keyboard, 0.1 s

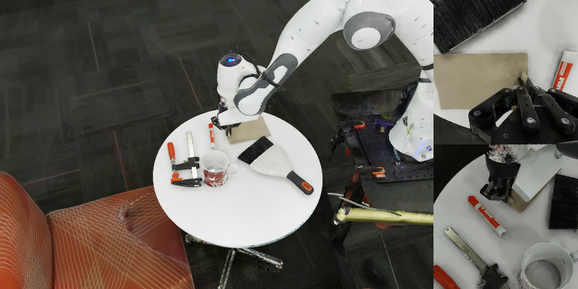R 36 1156 1014, -1 100 -1, -97 -1 -24, 9. Camera 1173, -1 77 64, 100 1 0

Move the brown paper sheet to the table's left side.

> d3 r19 w1 x9
